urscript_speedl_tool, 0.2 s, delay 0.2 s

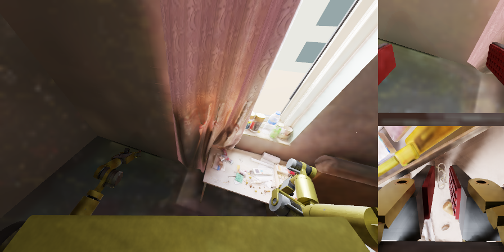R 632 953 280, 0 100 0, -71 0 -70, 14. L -406 785 518, 2 65 76, 100 -2 0, 83. Base. Camera 973, 1 70 71, 100 -1 0

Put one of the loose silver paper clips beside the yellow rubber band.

speedl(in_tool([0.000, 0.000, 0.004, 0.00, 0.00, 0.00]), a=5) # right
rq_move(205) # right
speedl(in_tool([0.000, 0.000, 0.000, 0.00, 0.00, 0.00]), a=5) # left
rq_move(0) # left
set_base([0.000, 0.000, 0.00])
